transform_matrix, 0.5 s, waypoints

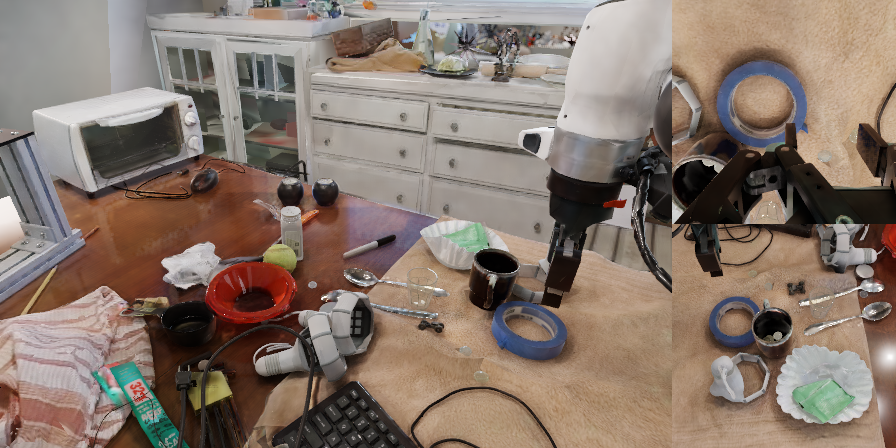R 387 -13 148, -1 0 -100, -8 100 0, 50. Camera 385 523 511, 47 -73 -50, -85 -53 -1
matrix: -0.997 -0.082 -0.009 0.387 -0.082 0.997 0.000 -0.013 0.009 0.001 -1.000 0.148; gripper: 0.050

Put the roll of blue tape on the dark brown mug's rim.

matrix: -0.993 -0.122 0.001 0.398 -0.122 0.993 -0.001 -0.024 -0.001 -0.001 -1.000 0.032; gripper: 0.049
